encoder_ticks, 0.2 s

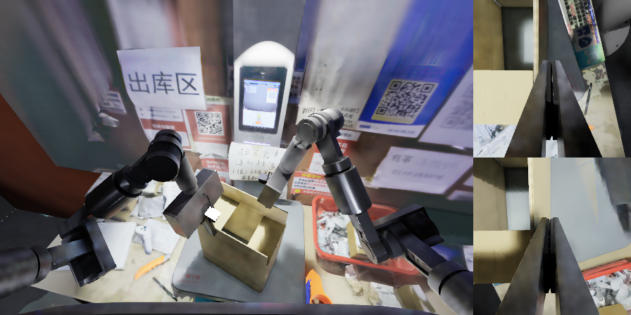R joints 152 -94 -114 -75 34 120 -22, 503 -94 324, 11 21 -97, 87 -50 -1, 0. L joints -128 -97 148 -106 -45 115 37, 395 74 320, -10 -23 -97, -87 49 -3, 0. Torso joints 417. Base. Camera 61 1 924, 73 0 -68, 1 -100 0
3781,976,751,1200,2431,3411,1795,0,595,945,3733,845,1534,3357,2472,0,417,0,0,2048

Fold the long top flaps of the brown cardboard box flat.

3762,964,744,1169,2425,3421,1816,0,574,930,3725,910,1538,3329,2507,0,417,0,0,2048
